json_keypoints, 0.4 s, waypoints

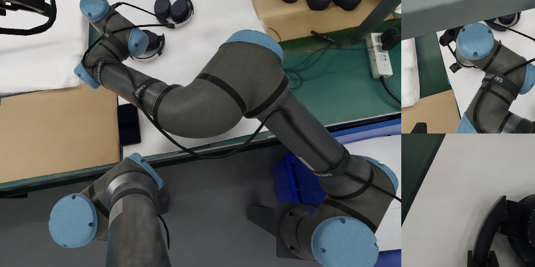R 625 367 33, 26 8 -96, 61 -78 10, 10. L 381 353 483, 49 -2 -87, -1 -100 2, 88. Camera 78 -5 799, 27 6 -96, 8 -100 -4
{"right": {"points": [593.8, 357.1, 148.0, 615.7, 378.5, 31.0, 634.3, 354.6, 34.1]}, "left": {"points": [322.8, 355.7, 588.1, 380.7, 299.5, 484.2, 381.8, 407.1, 482.5]}}

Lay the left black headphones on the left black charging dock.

{"right": {"points": [559.7, 325.2, 213.1, 584.7, 342.6, 96.6, 597.1, 326.8, 98.7]}}
